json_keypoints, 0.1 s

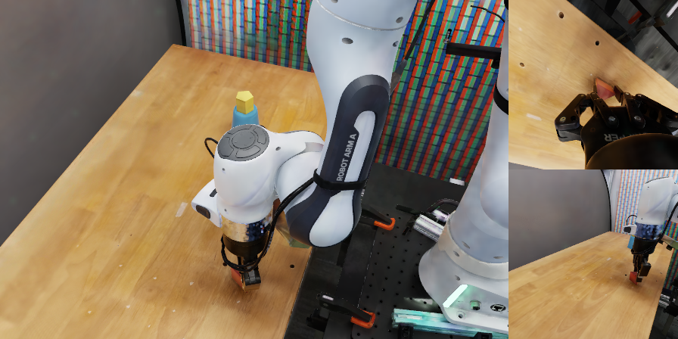R 365 138 32, 0 0 -100, -57 82 0, 41. Camera 170 562 822, 26 -63 -73, -92 -39 0
{"arm": {"points": [364.8, 138.5, 151.9, 382.0, 113.1, 32.0, 347.6, 163.2, 31.9]}}

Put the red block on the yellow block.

{"arm": {"points": [364.7, 135.7, 162.5, 370.7, 126.4, 42.5, 358.7, 143.8, 42.4]}}
